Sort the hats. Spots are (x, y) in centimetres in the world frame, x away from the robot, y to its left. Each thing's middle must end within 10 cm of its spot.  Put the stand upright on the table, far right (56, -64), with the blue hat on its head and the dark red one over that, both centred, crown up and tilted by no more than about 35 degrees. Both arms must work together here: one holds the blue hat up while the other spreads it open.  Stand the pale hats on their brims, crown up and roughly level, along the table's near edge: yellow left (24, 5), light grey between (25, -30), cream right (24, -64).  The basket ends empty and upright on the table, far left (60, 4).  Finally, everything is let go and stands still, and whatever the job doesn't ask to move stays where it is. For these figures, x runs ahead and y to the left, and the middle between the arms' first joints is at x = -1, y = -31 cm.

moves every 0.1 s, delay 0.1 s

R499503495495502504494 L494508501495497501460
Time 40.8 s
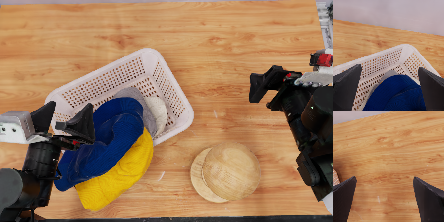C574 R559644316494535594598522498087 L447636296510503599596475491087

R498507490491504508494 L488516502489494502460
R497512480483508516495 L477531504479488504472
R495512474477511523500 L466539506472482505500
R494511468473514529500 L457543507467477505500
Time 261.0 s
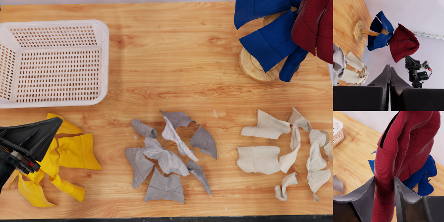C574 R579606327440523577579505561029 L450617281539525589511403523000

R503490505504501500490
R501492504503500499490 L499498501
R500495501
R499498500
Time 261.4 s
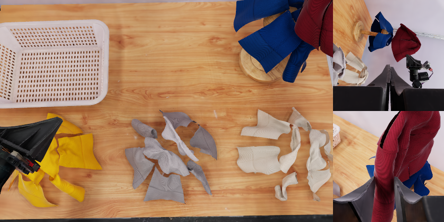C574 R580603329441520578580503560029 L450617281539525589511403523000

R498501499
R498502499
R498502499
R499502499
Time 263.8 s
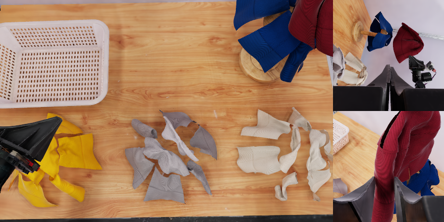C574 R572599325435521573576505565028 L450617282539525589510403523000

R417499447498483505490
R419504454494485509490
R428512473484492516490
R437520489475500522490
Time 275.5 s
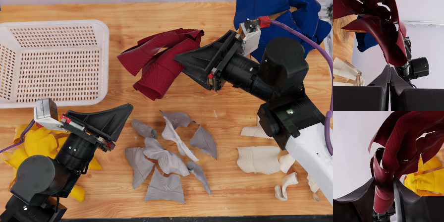C574 R506625318421520558518598492028 L478632294546507589504400505000

L498500523503522498500
L504490521505522497500
L515483519507518497500
L522481517507513497500
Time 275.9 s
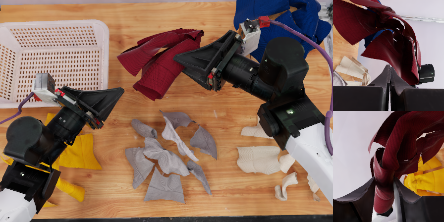C574 R506625317420519557518598492028 L474639305557510581505401510000

L525481517506508498500
L525483519506504498500
L526485520505503498500
L525488522504501499500
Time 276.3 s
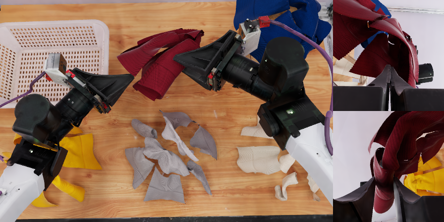C574 R506625317420519557518598492028 L480636312564508576504400506000

L522487524503500499500
L520485525503499499500
L514478520503499499500
L507474515
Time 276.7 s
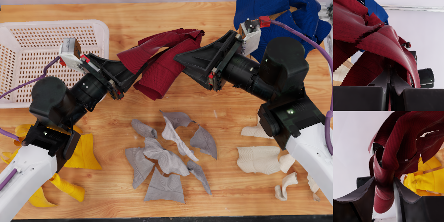C574 R507625318421520558519598492028 L487634319566506575504400504000

L502468510
R498500499 L500465508
R498501499 L499464508
R498502499 L498464508
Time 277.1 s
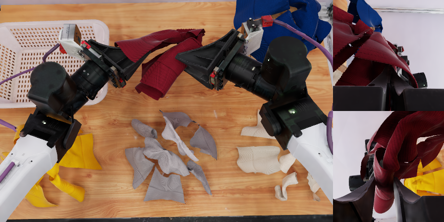C574 R508625318421519558518598492028 L488627322565505575503400504000

R498502499 L499466507
R498502500 L498469506
R498503500 L498478504
R498504501 L498485502
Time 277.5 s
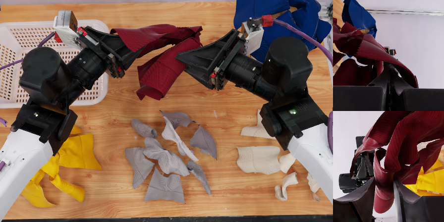C574 R507624318421519558518598493028 L489620324565506576504400505000

R498505501 L498487502
R498504501 L498487502
R499504501 L498486501
R499504501 L498486501503499499500
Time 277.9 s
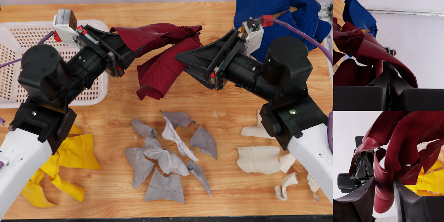C574 R507624318421518558518598493028 L489620325565507576504400506000

R499504501 L498487501503500498500
R499504501 L498488501503500498500
R500504501 L499489500503500498500
R500504501 L499491500
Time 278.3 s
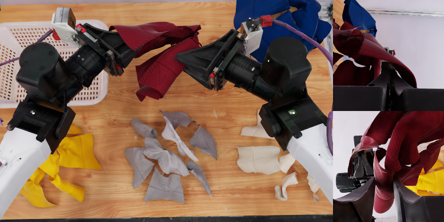C574 R507624317421519558518598493028 L488619325565507576504400506000

R501504501 L500492500
R501504502 L500492500
R501504501 L500493500
R501504501 L500493500
R501504501 L500494500
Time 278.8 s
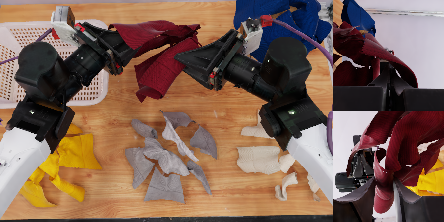C574 R507624317421518558518598493028 L488618325565507576504400505000

R501504501 L500494500
R501504501 L500495500
R501504502 L500497499
R501504502
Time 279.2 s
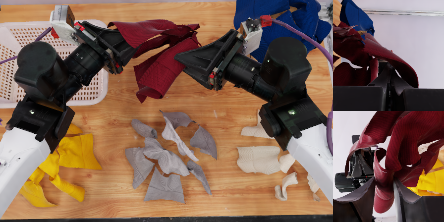C574 R507624317420518558518598493028 L488617325565505576504400504000

R501504502
R501503501
R501502501
hold
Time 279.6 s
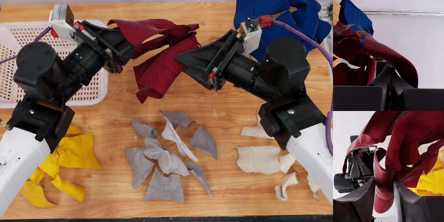C574 R507624318420519558518598493028 L488617325565504576503400503000

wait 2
L500495504
L499489508
L499484514
L498485518
L498491519497499501500
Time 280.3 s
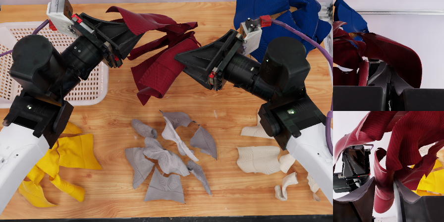C574 R507624318421519558518598493028 L489612327566502575502400501000

L496494519497498501500
L494497515497497501500
R499500498 L492499513498496501500
R498500497 L490501511498495501500
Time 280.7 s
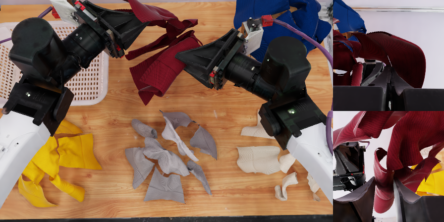C574 R507625318422519559518598493028 L491610329569503573503400502000

R498500497 L490501511498495501500
R498500497 L490501511499495501500
R498500497 L490501511499494501500
R498500497 L491501510499494500500
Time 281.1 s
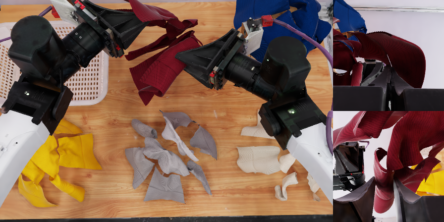C574 R507625318422519559518598492028 L490610330569504573503400503000

R498499498 L492502509499495500500
R498499498 L494502508499495500500
R498498498 L495502506499496500500
R498497498 L497502504
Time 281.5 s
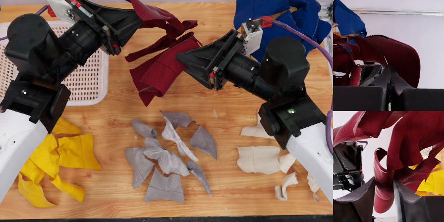C574 R507626318422520559519598491028 L489609331567504574503400503000

R499496498 L499503502
R499496498 L500503502
R499496498 L500503501
R499496498 L501503500
